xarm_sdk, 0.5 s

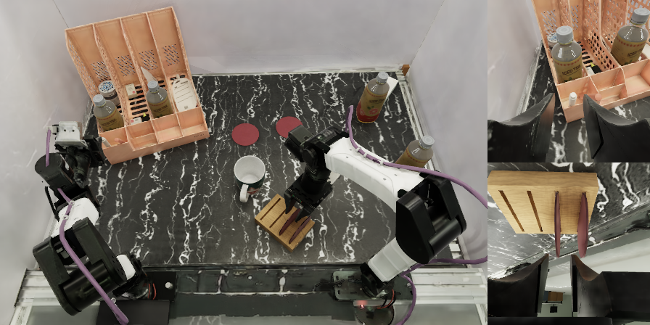R 164 -110 107, -14 12 -98, -67 -74 1, 28. L 348 435 190, 100 3 -7, 3 -100 -6, 34. Camera -178 -3 938, 51 3 -86, 0 -100 -3
right.set_servo_cartesian([163.7, -109.5, 107.0, 179.7, 10.3, -42.1])
right.set_gripper_position(262)
left.set_servo_cartesian([347.8, 435.0, 189.9, -137.1, -84.6, -41.2])
left.set_gripper_position(322)

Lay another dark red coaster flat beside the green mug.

right.set_servo_cartesian([163.8, -104.3, 86.3, 180.6, 10.5, -41.9])
right.set_gripper_position(259)
left.set_servo_cartesian([347.8, 435.0, 189.7, -139.3, -84.6, -39.0])
left.set_gripper_position(321)
